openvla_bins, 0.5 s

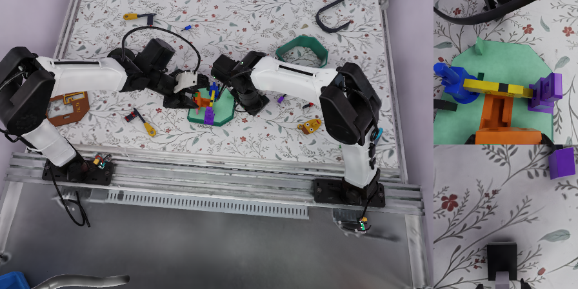R 110 -125 904, 19 14 97, 67 71 -24, 27. L -67 -138 869, 70 25 66, -5 95 -31, 44. Camera 854, 1 -31 -95

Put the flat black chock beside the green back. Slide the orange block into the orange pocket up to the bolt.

106 132 108 154 108 72 78 128 128 128 128 128 128 0
